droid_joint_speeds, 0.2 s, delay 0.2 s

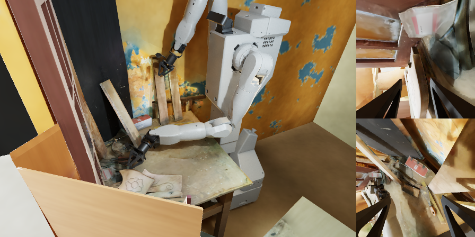R joints 11 -189 3 148 133 5 17, 402 -224 412, 59 -1 -80, -55 -74 -40, 90. L joints 14 -3 -10 -74 -76 50 7, 728 230 101, 75 57 -32, -17 -31 -94, 48. Camera 763 1096 981, -28 -78 -56, -94 34 0

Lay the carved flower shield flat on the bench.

[0.00, 0.00, 0.00, 0.00, 0.00, 0.00, 0.00, 0.01, 0.11, -0.09, 0.25, 0.23, -0.04, -0.22, -0.15, 0.46]
